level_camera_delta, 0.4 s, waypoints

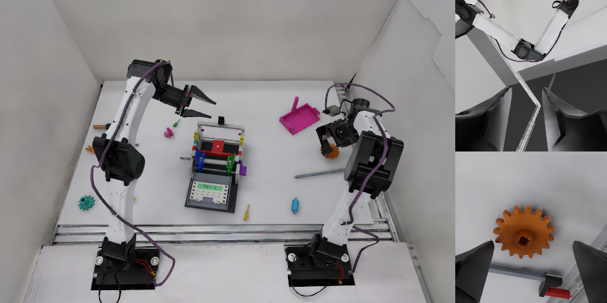R 414 900 576, -12 94 33, 92 -1 39, 93. L -55 625 531, 91 37 -17, 35 -50 79, 39. Camera 946, 0 85 53, 100 0 0

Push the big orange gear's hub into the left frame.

R491521501499498501501 L500500500
